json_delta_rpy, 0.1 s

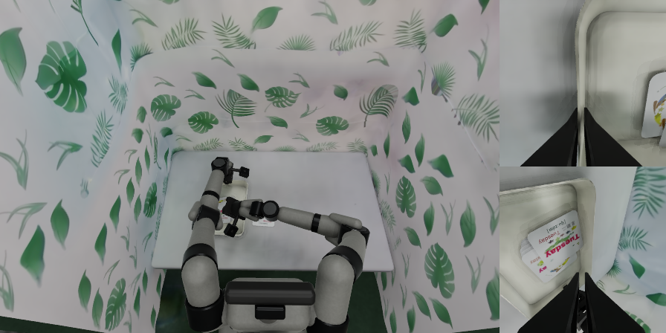R 403 157 126, 30 61 -74, 7 75 65, 6. L 589 167 29, -5 0 -100, -100 7 5, 5. Camera -107 26 1242, 54 2 -84, 1 -100 -2

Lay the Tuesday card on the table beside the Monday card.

{"right": {"position": {"x": 3.1, "y": -5.4, "z": -1.9}, "rotation": {"roll": -3.3, "pitch": 1.3, "yaw": 0.6}, "grip": 0.30}, "left": {"grip": 0.00}}
